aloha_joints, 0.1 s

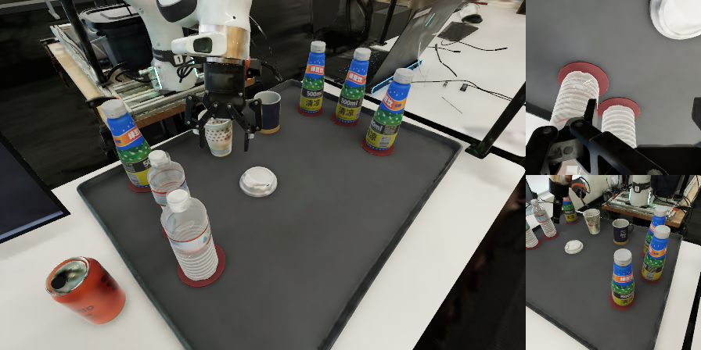R joints 4 14 -18 -133 -35 163 65, 572 -154 142, 24 -30 -92, 71 70 -4, 88. Camera 943 -350 477, -55 44 -71, 64 77 -1
[0.069, 0.239, -0.317, -2.321, -0.607, 2.840, 1.129, 1.00]

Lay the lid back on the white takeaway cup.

[-0.086, 0.319, -0.097, -2.218, -0.253, 2.712, 0.692, 1.00]
